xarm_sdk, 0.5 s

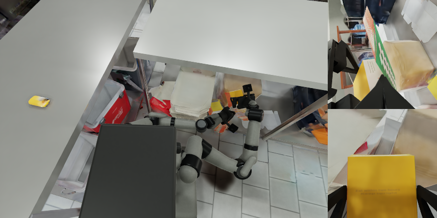R 403 -476 538, 76 18 -63, 23 -97 -1, 87. L 308 -442 511, 43 -84 -34, -19 28 -94, 0. Camera -170 -43 1449, 47 3 -88, 3 -100 -2
right.set_servo_cartesian([402.7, -476.3, 537.9, -179.5, -51.3, 13.1])
right.set_gripper_position(823)
left.set_servo_cartesian([308.5, -442.0, 511.3, -109.9, -2.4, -152.1])
left.set_gripper_position(0)

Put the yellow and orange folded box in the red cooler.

right.set_servo_cartesian([395.0, -470.9, 546.9, -178.2, -55.8, 14.8])
right.set_gripper_position(782)
left.set_servo_cartesian([295.6, -450.1, 488.5, -109.1, -6.5, -152.3])
